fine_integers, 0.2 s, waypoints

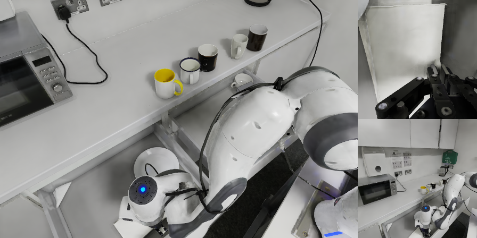R 470 398 -167, 0 0 -100, -99 12 0, 9. Camera 277 491 710, 39 -46 -80, -76 -65 0
46977,39832,-16657,20785,-23522,29,889

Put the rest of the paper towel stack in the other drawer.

47292,39674,-11403,20770,-23490,-91,25
